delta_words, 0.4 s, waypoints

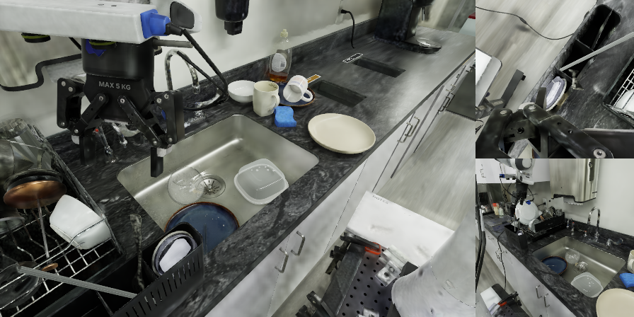R -139 241 250, -7 91 -40, -98 0 19, 88. Camera 565, 2 66 75, 100 -3 0

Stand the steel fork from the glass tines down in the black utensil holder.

R right 1 down 2 near 1 tipaway 0
